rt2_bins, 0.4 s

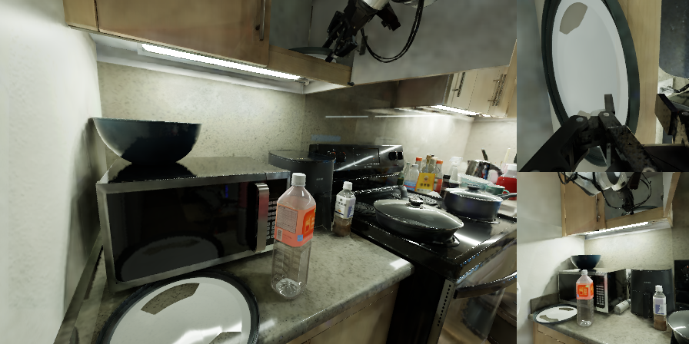R 722 -69 659, 84 -8 -54, -53 5 -84, 45. Camera 171 480 404, 85 -48 -21, -48 -87 5

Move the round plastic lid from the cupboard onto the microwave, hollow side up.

0 128 128 128 128 128 129 255
